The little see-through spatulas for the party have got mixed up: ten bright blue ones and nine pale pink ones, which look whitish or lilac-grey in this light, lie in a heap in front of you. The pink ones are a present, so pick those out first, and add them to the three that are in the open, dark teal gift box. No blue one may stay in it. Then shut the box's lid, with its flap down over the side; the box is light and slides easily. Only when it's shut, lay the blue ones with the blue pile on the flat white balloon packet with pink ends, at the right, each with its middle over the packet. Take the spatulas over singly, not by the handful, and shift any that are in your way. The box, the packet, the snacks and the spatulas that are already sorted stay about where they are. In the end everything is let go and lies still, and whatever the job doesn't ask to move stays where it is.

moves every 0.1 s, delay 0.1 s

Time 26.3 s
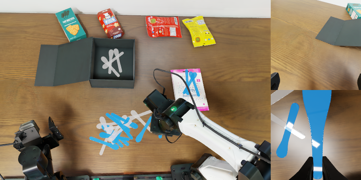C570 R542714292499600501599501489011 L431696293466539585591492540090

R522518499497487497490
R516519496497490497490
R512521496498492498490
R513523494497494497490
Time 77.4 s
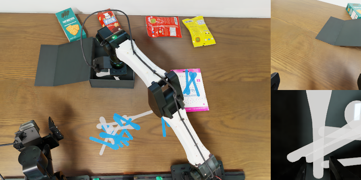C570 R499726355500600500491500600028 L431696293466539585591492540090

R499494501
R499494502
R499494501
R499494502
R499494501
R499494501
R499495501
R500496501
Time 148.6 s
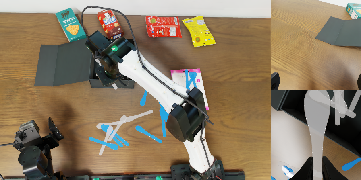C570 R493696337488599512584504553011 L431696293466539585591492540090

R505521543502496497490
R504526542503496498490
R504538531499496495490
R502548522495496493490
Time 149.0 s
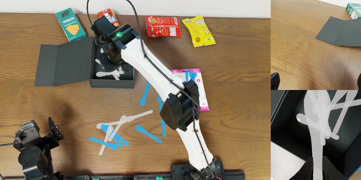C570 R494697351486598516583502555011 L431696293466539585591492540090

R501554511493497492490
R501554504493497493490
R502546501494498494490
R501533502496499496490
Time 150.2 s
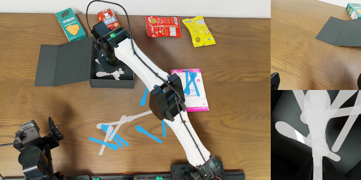C570 R494716355494599508581501558011 L431696293466539585591492540090

R503526499497500497490
R504525497497500496518
R505525496496500496518
R505525496496500496514
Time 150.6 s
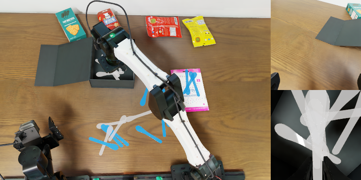C570 R493717356493599508581501558021 L431696293466539585591492540090

R505525496496500496500
R505525496496500496500
R506524495496500496500
R505519496497500497500
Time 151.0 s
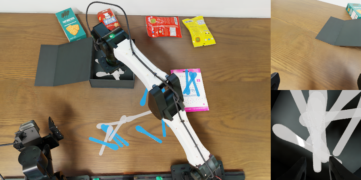C570 R494720355494600507581501558028 L431696293466539585591492540090

R503509498
hold
hold
hold
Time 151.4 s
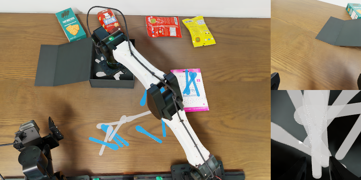C570 R494724354496600504581500558028 L431696293466539585591492540090

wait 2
R500498501
R500498501
R500498501
R499498501
R499498500
R499498500
R499498500
R499498500
R499498500
R499498500
R499498500
R499498500
R499498500
R499498500
R499475501503505503500
R499452501506510506500
R499434498509514509500
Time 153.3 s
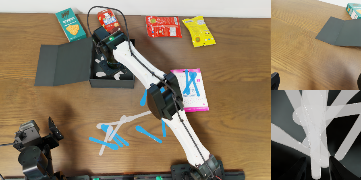C570 R495723355496600505582500557028 L431696293466539585591492540090

R499422496511517511500
R499435487506519507500
R500456480500521502500
R501479469493522497500
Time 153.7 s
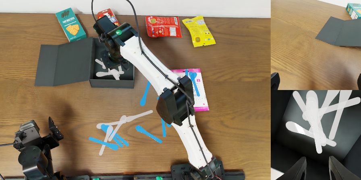C570 R496703353490599513590503543028 L431696293466539585591492540090

R496486467492522497500
R494490465492523496500
R495494463492523496500
R495499462495524498500
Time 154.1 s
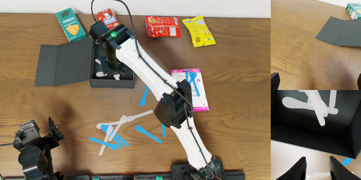C570 R497699341499600503597500524028 L431696293466539585591492540090

R497502459497524499500
R499500455499525500500
R499496455500525502500
R500497455501525502500
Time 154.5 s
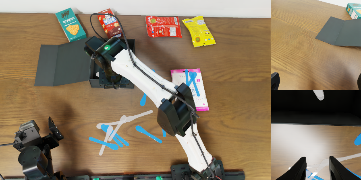C570 R497703328504600498600496502028 L431696293466539585591492540090

R501501456500525502500
R501503455500525501500
R501504455500525501500
R501504455500526502500
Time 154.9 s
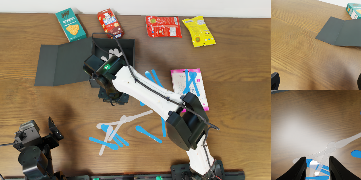C570 R498706315503600499598496480028 L431696293466539585591492540090

R501504457500527502500
R501501470500520502500
R500504474500518501500
R500507477500515501500
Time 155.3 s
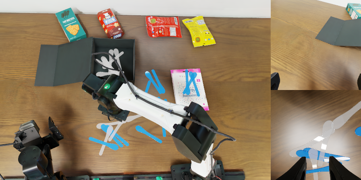C570 R499708304503600499592497460028 L431696293466539585591492540090

R501507477500513501500
R502507483500509501500
R504507489500505501500
R504507491500503501500
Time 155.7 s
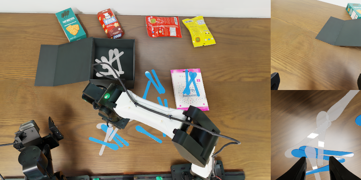C570 R499712299503600499587497450028 L431696293466539585591492540090

R504506492
R503504492
R502503493
R502503493
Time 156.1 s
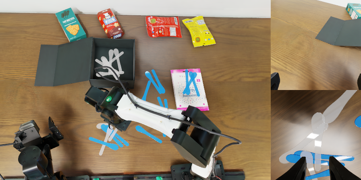C570 R501716298503600499586497449028 L431696293466539585591492540090

R502503493
R502501493
R501498494
R499496495
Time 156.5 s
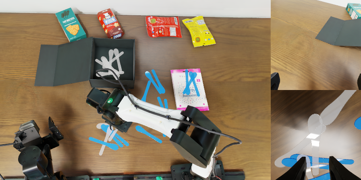C570 R502718297504600499586496449028 L431696293466539585591492540090

R499495495
R499496495
R499497496
R499499497
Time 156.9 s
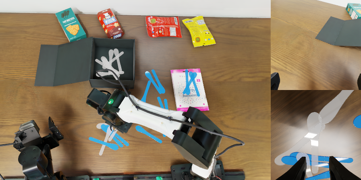C570 R502717297503600500586498449028 L431696293466539585591492540090

R500500498
hold
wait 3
R500513499
R499526499
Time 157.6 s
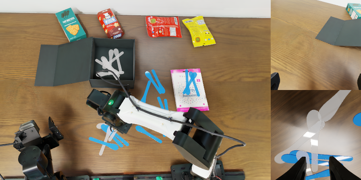C570 R501717296502600500586498448028 L431696293466539585591492540090

R502532498
R504534497498500497500
R506532497497500495500
R507528496497500495500
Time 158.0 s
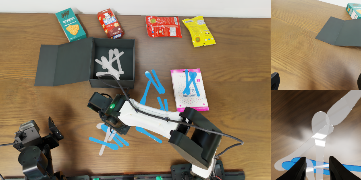C570 R500723296498600502586503449028 L431696293466539585591492540090

R505520497498500496500
R505515498498500496500
R504514498498500496500
R504514498498500496500
